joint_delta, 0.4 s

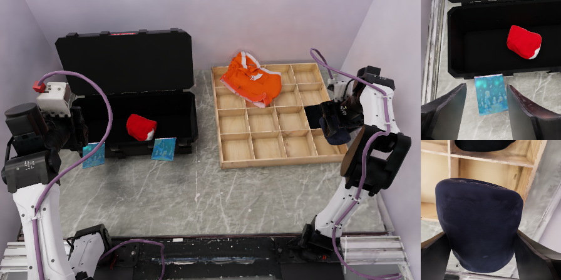R joints -21 109 95 -65 -9 -33, 353 -434 124, 24 7 -97, 22 -98 -2, 71. L joints 17 50 65 -46 15 9, 262 344 294, 87 0 -49, -1 -100 -1, 49. Camera -180 16 949, 52 -3 -85, -2 -100 2

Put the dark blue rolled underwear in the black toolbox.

R509490502502501510492 L500500500500500500501
